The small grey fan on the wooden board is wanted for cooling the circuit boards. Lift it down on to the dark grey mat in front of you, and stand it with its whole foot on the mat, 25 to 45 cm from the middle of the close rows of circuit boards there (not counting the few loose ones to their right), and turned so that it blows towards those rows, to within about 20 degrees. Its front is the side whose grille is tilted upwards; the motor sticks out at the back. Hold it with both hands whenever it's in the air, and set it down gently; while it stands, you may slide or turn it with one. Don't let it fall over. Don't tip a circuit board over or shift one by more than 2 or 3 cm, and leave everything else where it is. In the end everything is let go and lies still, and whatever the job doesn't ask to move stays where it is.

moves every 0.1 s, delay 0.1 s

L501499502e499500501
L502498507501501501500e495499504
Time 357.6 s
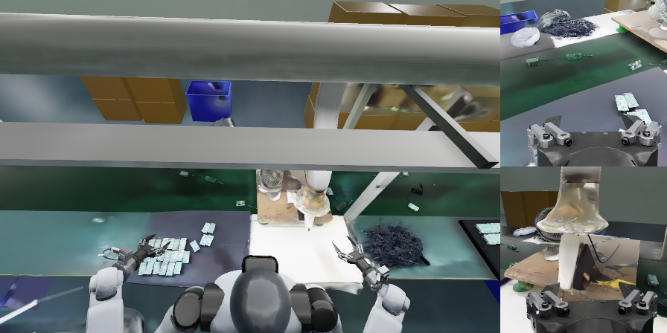C549 R623748347465527590593499537090e601748208 L400747344529560575593501464090e407715202

L505496515503503501500e489497509
L509493523505504501500e484496513
L512492529505505502500e479494518
L516490535506506502500e475492524
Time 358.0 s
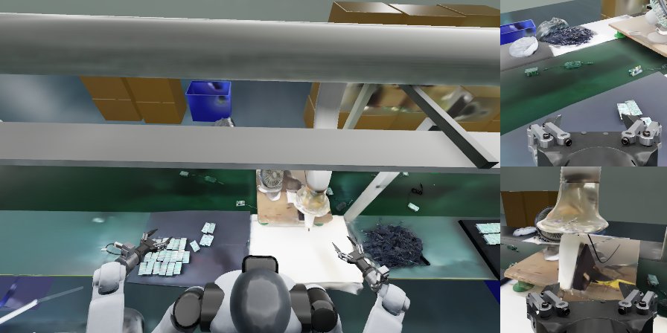C549 R623748347465527590593499537090e601748208 L402744352530556577592505460090e403714206

L521487541507507502500e472491529
L526486545508507501500e470490535
L533484549509508501500e470488540
L538483551510508500500e470486546
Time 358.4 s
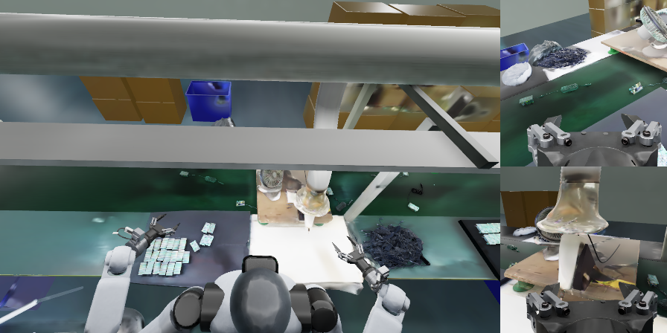C549 R623748347465527590593499537090e601748208 L411738370536548580587513453090e391710219

L544482552510508499500e471484552
L550483551509507497500e474483557
L556482551509507496500e477482563
L562483549508507495500e482481568
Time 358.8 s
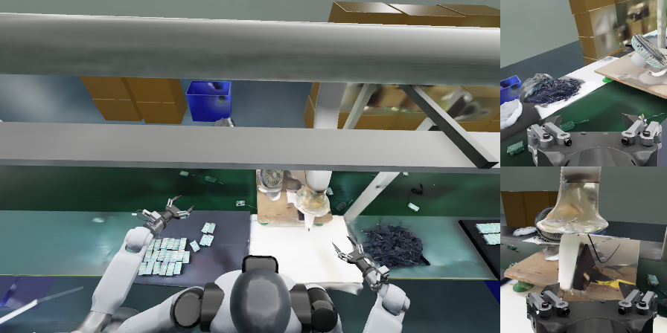C549 R623748347465527590593499537090e601748208 L429729392545535582582519447090e379704240

L565486546507506495500e487480571
L568489542506505494500e494480574
L570492538505504493500e501480576
L572495534504503492500e509481577
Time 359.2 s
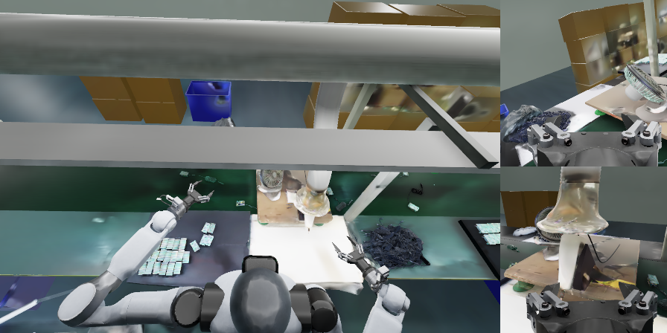C549 R623748347465527590593499537090e601748208 L455722412554521582580519443090e374696269

L571499530502501492500e516479577
L571505525500500493500e524479576
L570510520499500493500e532481574
L567516516498499494500e539482570
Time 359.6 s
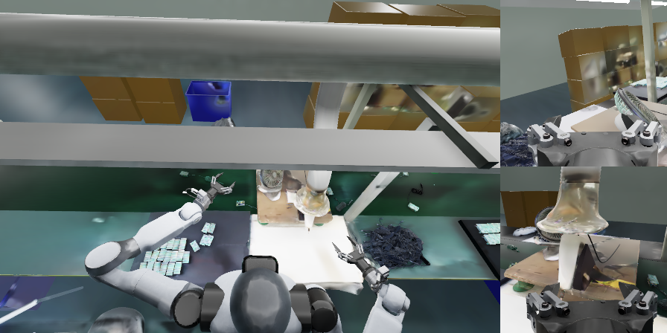C549 R623748347465527590593499537090e601748208 L484721425556511582582511443090e380688300

L562521512497497495500e545484566
L560526506496496496500e550486561
L555530501495495497500e555488554
L550533497495495498500e558489548
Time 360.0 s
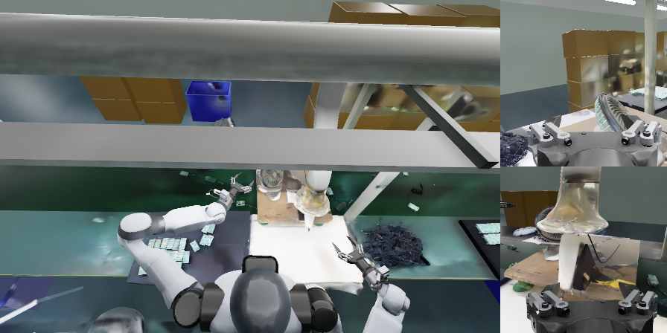C549 R623748347465527590593499537090e601748208 L508728430552510585585502448090e398681327

L545534494496495499500e560491542
L538535491496494501500e561493535
L534536488495494502500e561494529
L529533486496494502500e559495523
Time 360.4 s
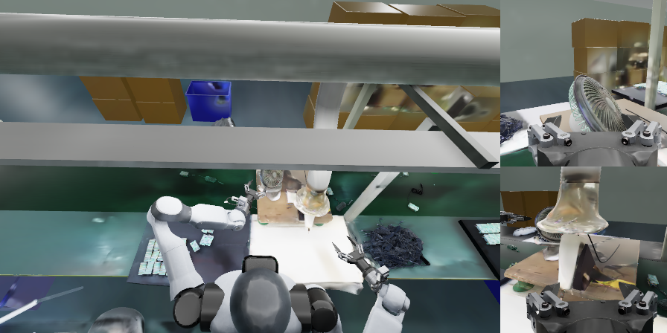C549 R623748347465527590593499537090e601748208 L526741428544515588590497456090e422678344

L523531485497493502500e557497518
L519530484497494502500e554499513
L516527484497495502500e549499509
L511522485498494502500e544500505
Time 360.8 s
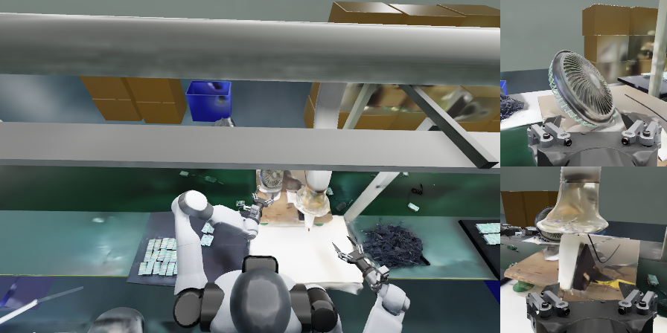C549 R623748347465527590593499537090e601748208 L535752423537519591593496463090e442676352

L509519486499495502500e539501503
L507516488499496502500e532501501
L503513491499497502500e525500500
L502509493500498501500e518500500
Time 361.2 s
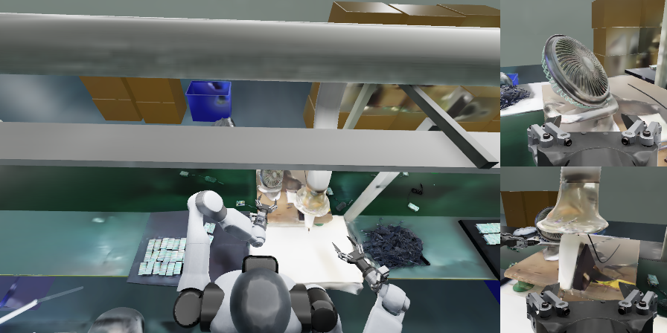C549 R623748347465527590593499537090e601748208 L539761417529523593596498471090e458676354

L500505497e511501500
L500502500e504500500
hold
hold
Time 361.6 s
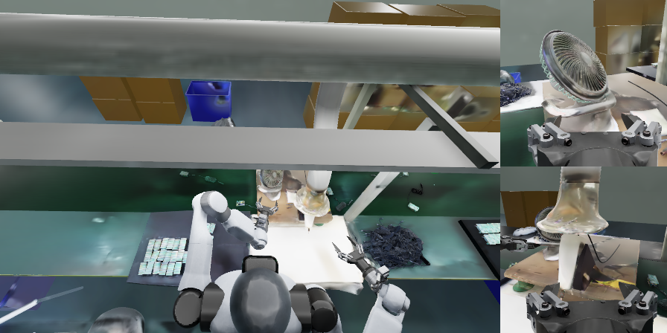C549 R623748347465527590593499537090e601748208 L539762415527523593596499472090e462677354

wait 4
L502502502500498501500
L505503504
L510504506500497500500e497523504
L510505508500495499500e495531505
L507505506499496498500
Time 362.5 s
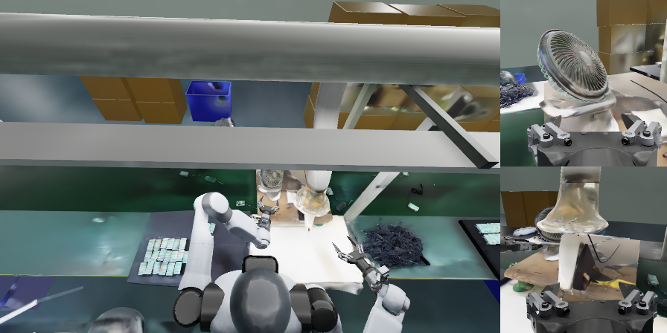C549 R623748347465527590593499537090e601748208 L541764417524523595597500476090e463681355

L507503508500496499500
L508503510501495500500e501526502
L509504508500496500500e497529502
L505506509499495499500
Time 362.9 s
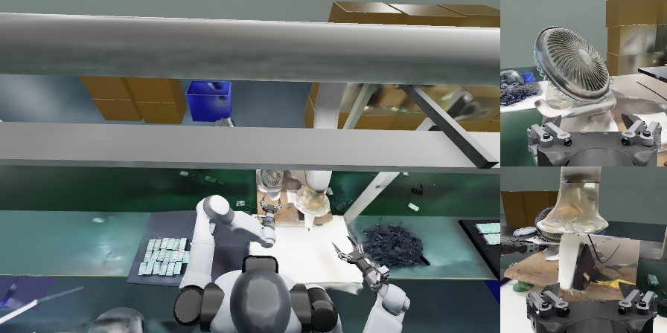C549 R623748347465527590593499537090e601748208 L544766420518522596598500481090e464691356

L505503513500494499500
L506503510500496500500e498529499
L504504510500496499500e497529499
L501505513500494499500
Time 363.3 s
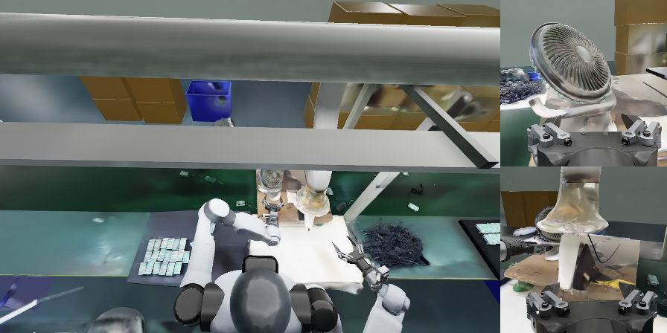C549 R623748347465527590593499537090e601748208 L546767424512522597599500487090e464701356

L502503512500495499500
L504503512500496499500
L502503514500496500500
L501505514500495500500
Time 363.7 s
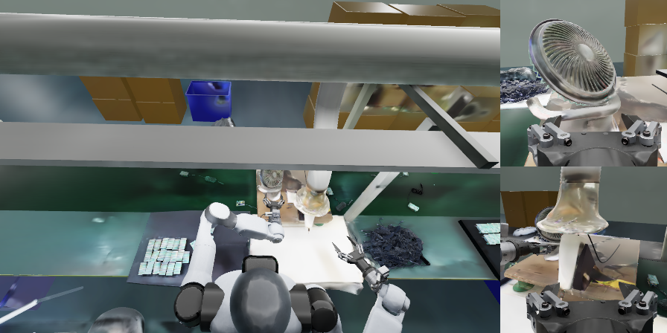C549 R623748347465527590593499537090e601748208 L547768429506521598600499493090e464710355

L501503513
L500505512e500509498
L500502512
L500502511
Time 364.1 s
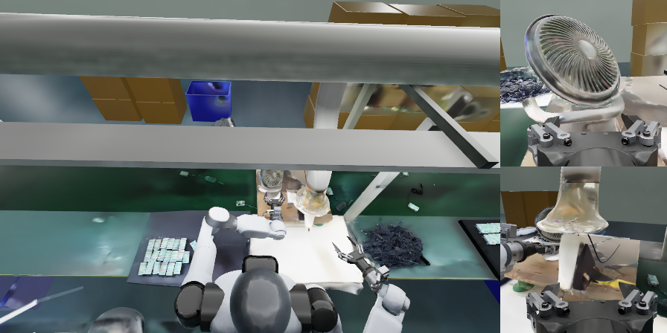C549 R623748347465527590593499537090e601748208 L547770434503521598600500497090e464718353

L501502509
L501501509
L500501508e500500500
L500501507e500499500
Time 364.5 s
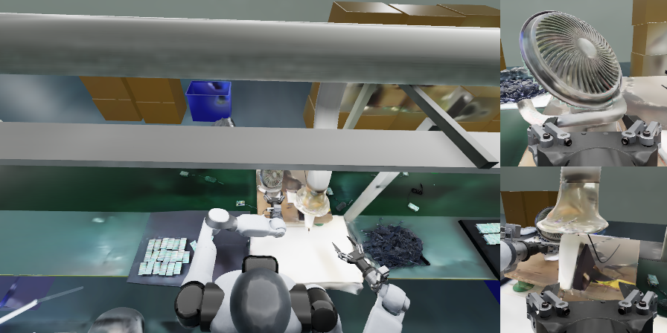C549 R623748347465527590593499537090e601748208 L548771438503521598600499497090e464721352

L500501507
L500501505e500499500
L500500505
L501501505
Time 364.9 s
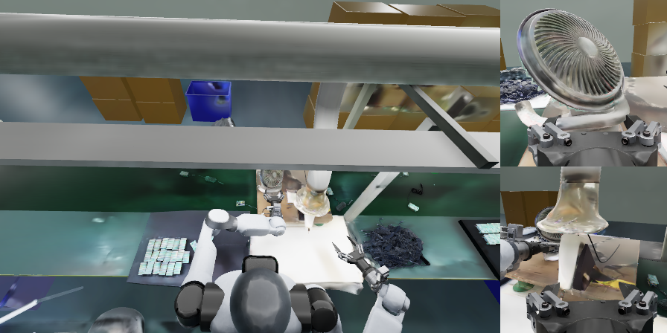C549 R623748347465527590593499537090e601748208 L547771440503521598600499497090e464722352

L500501505
L500501505e500499500
L500500505
L500500505e500499500
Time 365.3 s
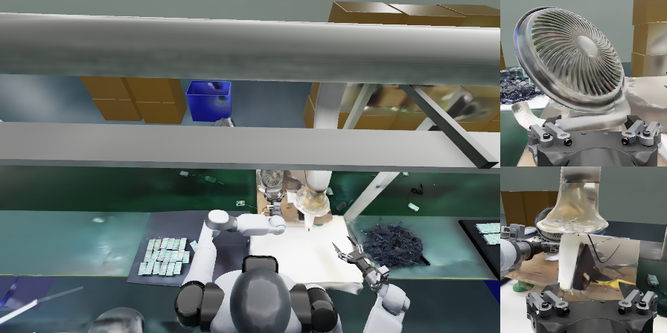C549 R623748347465527590593499537090e601748208 L548772442503521598600499497090e464724351

L501500504
L500501504
L500501504e500499501
L500500505e500499500
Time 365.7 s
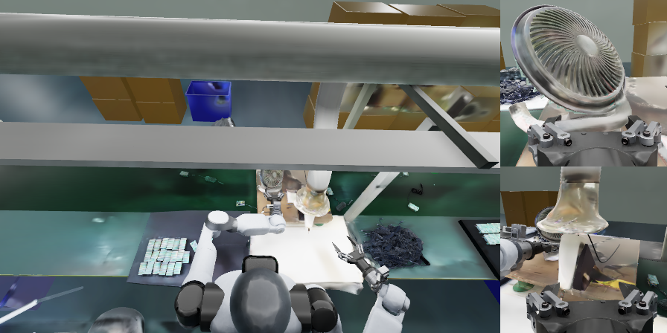C549 R623748347465527590593499537090e601748208 L548772443503521598600499497090e464726351

L500500506e500500500
L500501504e500498501
hold
Le500494502
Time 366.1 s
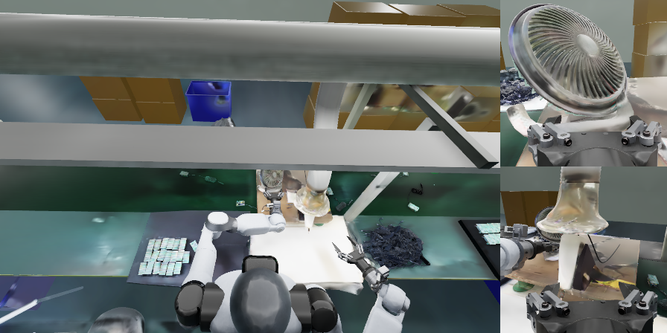C549 R623748347465527590593499537090e601748208 L548772445503521598600499497090e464727350

Le500493502
Le500493503
Le500493503
Le500493503
Le500493502
L500500500500500500460
L500500500500500500460
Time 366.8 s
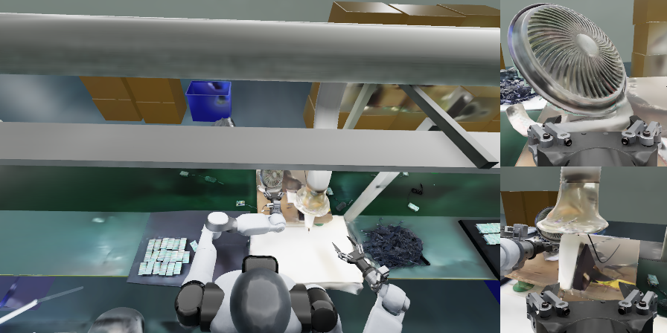C549 R623748347465527590593499537090e601748208 L548772445503521598600499497090e464727350

L500500500500500500460
L500500500500500500460
L500500500500500500460
hold
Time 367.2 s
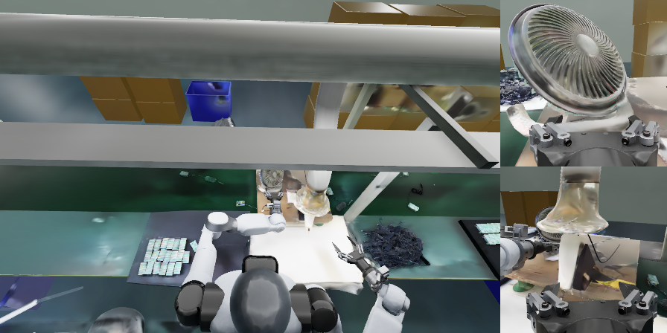C549 R623748347465527590593499537090e601748208 L548772445503521598600499497087e464727350

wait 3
R498500500 L500500498500502500490
R496500501500500501500 L500499496
R494500501500499502500 L501500493500504500490e495482507
R493500501 L502500492500505500490e496476508
R492500501500499502500 L502500490500506501490
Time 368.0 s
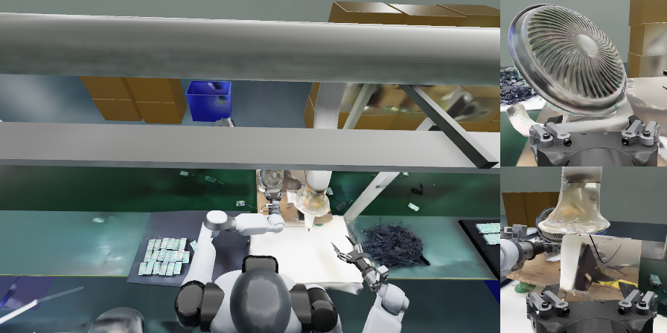C549 R621748347464527589593500537090e601748208 L548772444506521598600499494087e462724351

R490500501500499503500e500495496 L503500488500506500490
R490500502500499504500e501494495 L503500486500507500490
R489502501499499503500 L503501485500508500490e491480505
R488501502499499503500 L502501484499508500490e491476506
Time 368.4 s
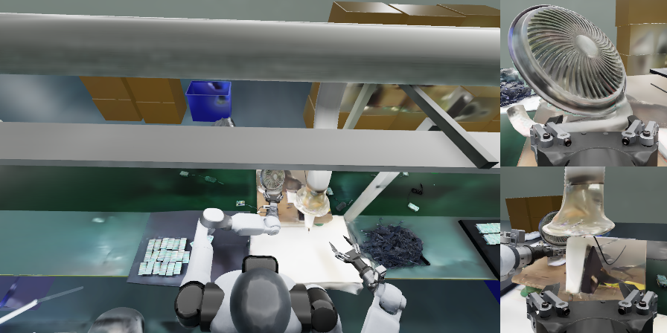C549 R618748348462525589592504538090e601747207 L548771440515521597599499485086e457720353

R487501502499499503500 L502501483499508501490
R492501501 L501501487500505500490
R491500501500499502500e502494496 L500502488500505500490
R489500502500499504500e503493496 L500502485500507500490e490487502
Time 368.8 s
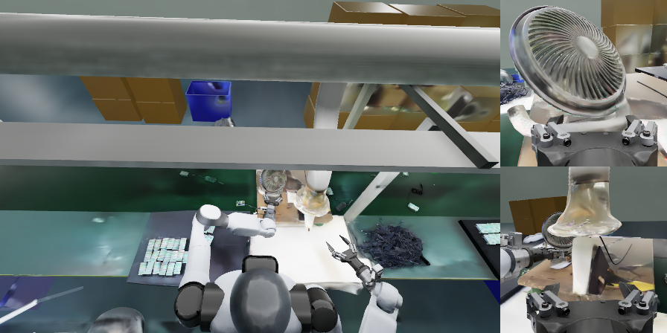C549 R614748348460525588592508539090e600747207 L549771435523521595597499477084e453714354

R491502501 L499502488499505500490e494486502
R490501502499499502500 L499503488499505501490
R487500503499498503500 L500503485500507501490
R489500502500498503500 L500503488500505501490
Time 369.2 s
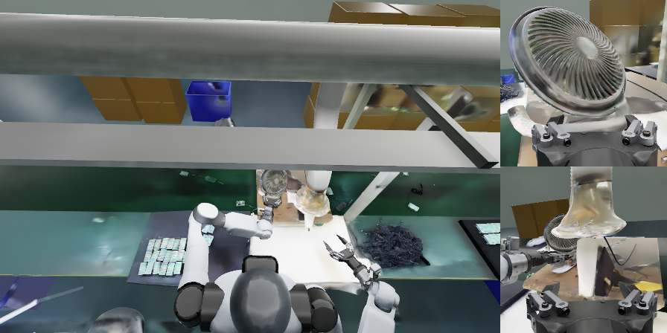C549 R610748349458524588591512540090e601745206 L549771431531521593595499469083e450710354

R490500502500499503500e503493496 L499503487499505500490
R487500503500499504500e503492496 L498503485499506500490
R489502501499499503500 L498503488499505500490
R489501502499499503500 L499503487499505500490
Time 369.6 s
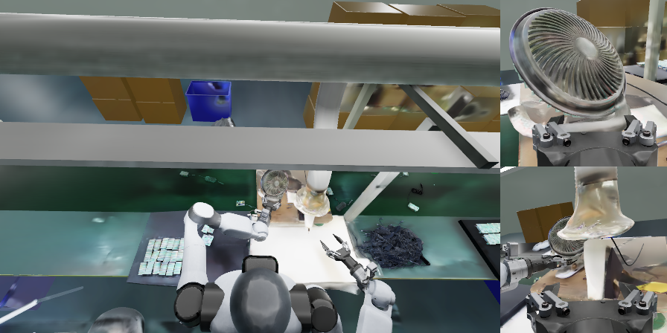C549 R606748350455522587589517542090e601744205 L549771427537520590592499462082e445708354

R487500503499498504500 L498503484499506500490
R490500502500498503500e505493498 L498504487499505501490
R490500503500499503500e505492497 L498504487499505501490
R487502503499499504500 L497504485500507501490
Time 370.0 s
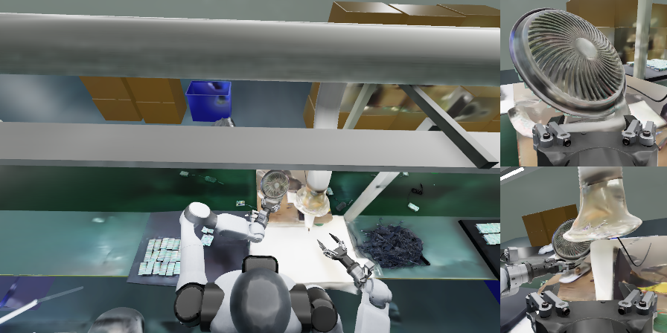C549 R602748350453520586588521543090e602743205 L549771423544521588590499456081e441707353

R489501502 L497504488500505500490
R490500503500499503500 L496504488499505500490
R488500504500499504500e506495500 L496504485499506501490
R490499503500499503500e507492499 L496504488499505501490
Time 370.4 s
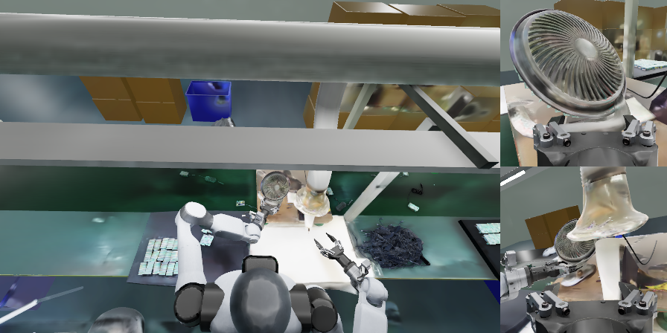C549 R598748351451518585586525544090e603742205 L548771418551520584586499449080e436705352

R490501502499498502500 L497504487499505500490
R487501504499498504500 L496504484499507500490
R490501503500499503500 L497505487499505501490
R490499503500499503500 L496505488499505501490
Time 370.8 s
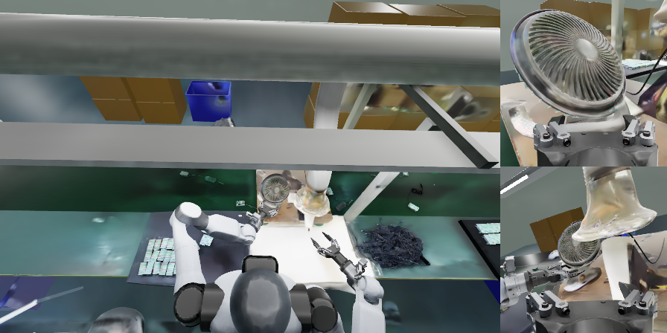C549 R593749352448517584584530546090e605740205 L548770414557520580581499442080e432703351

R488499504500499504500e507495501 L496505485499507501490
R490499504500499503500e508492500 L496505488499505501490
R490502503499498502500 L496505488499505501490
R488501504499498504500 L495505485499508500490
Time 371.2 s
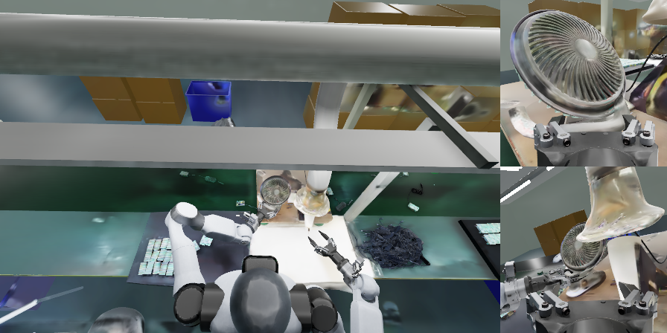C549 R590748354447515583582533546090e606740205 L547770411563520575577500436079e428701349

R491500503500499503500 L496505488499506500490
R490499504500499503500 L495505489499506501490
R488499505500499504500e507497503 L494505486499508501490
R485499506500498505500e509497504 L492505484499509501490
